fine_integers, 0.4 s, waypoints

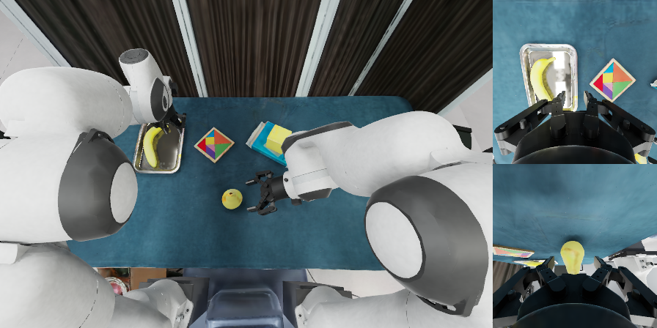R 342 -5 70, -8 81 -58, -100 -8 3, 85. L 568 282 125, 0 0 -100, 3 -100 0, 40. Camera 104 -11 869, 41 2 -91, 4 -100 -1
34192,-499,6980,-17233,16153,9179,8489,56816,28154,12507,-31413,-418,45,3972

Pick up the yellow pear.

34107,5388,3037,-17143,15918,8844,8500,56796,28167,12536,-31411,-414,72,3960
